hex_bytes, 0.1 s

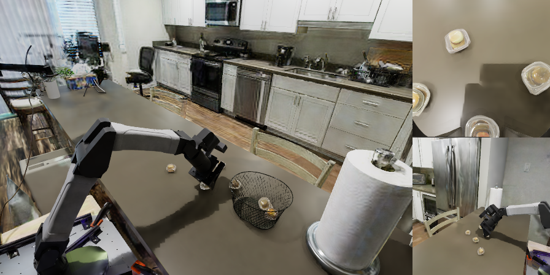R 17 559 643, 40 81 43, 73 0 -68, 59. Camera 578, 2 48 88, 100 -3 0

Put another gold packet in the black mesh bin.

800800800800800800884
